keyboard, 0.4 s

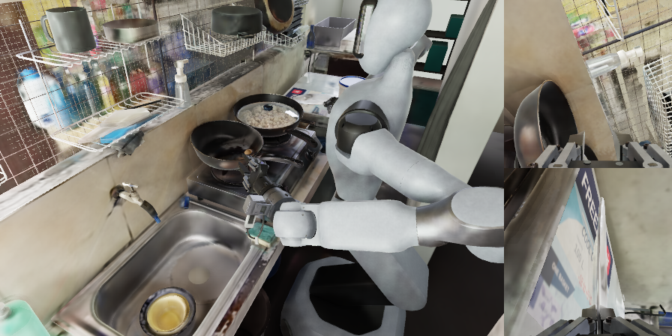R 399 708 1654, -30 26 92, -8 -97 24, 3. L -27 511 781, -42 -1 91, 32 -94 14, 30. Camera 998, 0 57 82, 100 0 0

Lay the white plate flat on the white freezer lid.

R> d1 f2 x3
